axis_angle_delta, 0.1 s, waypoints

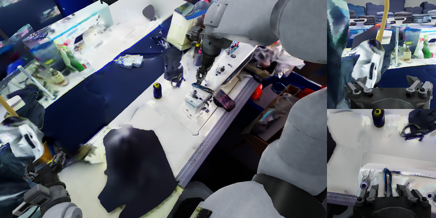R 372 -446 267, 0 -1 -100, 16 -99 1, 43. L 654 204 224, 94 -15 -30, -15 -99 0, 90. Camera 204 14 852, 31 -36 -88, -76 -65 0

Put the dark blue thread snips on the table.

right position: 0.2 0.1 -1.6; rotation: 0.43 -0.37 0.83 0.2; gripper: 4.2
